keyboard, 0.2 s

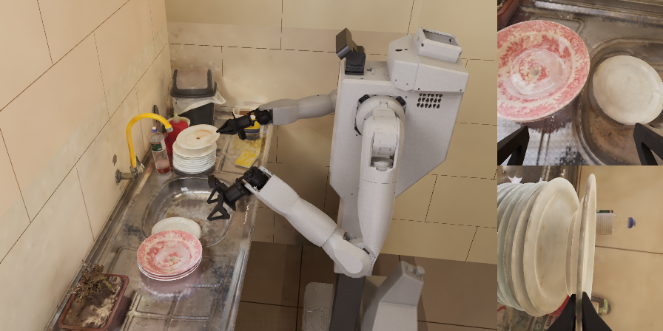R -134 1144 1942, -93 27 -24, -26 -96 -7, 5. L -138 1144 1391, -77 63 -4, -6 -1 100, 89. Base. Head 0 44. Camera 1315, 0 56 83, 100 0 0

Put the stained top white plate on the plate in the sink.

R> a1 r2 w1 x5
